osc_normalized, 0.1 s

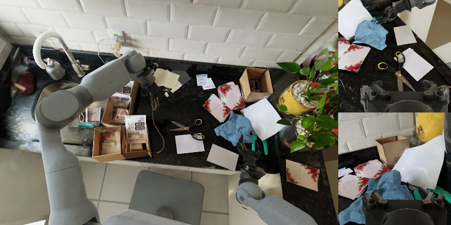R 518 -353 232, 93 -6 -36, -14 -97 -18, 81. L 549 81 347, -23 -63 -74, -94 34 0, 88. Camera 173 0 1198, 38 9 -92, 22 -97 0

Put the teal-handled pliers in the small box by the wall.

[-0.062, -0.034, -0.006, -0.042, -0.001, 0.018, 0.11, 0.000, 0.000, 0.000, 0.000, 0.000, 0.000, -1.00]
